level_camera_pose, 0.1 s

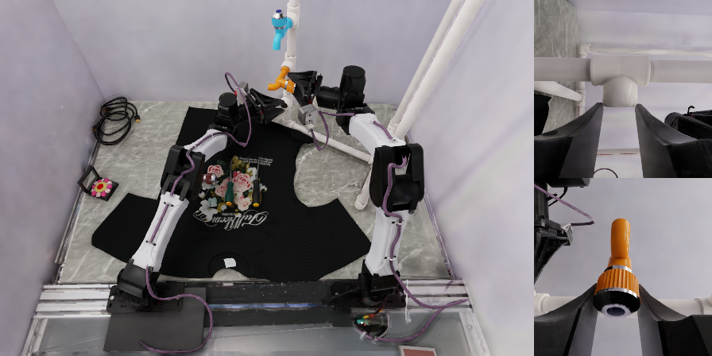R 91 653 737, -95 7 29, -7 -100 1, 37. L 68 803 791, 87 -5 50, -7 -100 3, 36. Camera 945, 3 85 53, 100 -3 0
R523663434405507529493400501037 L517701448587495550493400503036

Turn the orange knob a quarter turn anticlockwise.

R521663433403506525493400499000 L517701449586496550493400504000
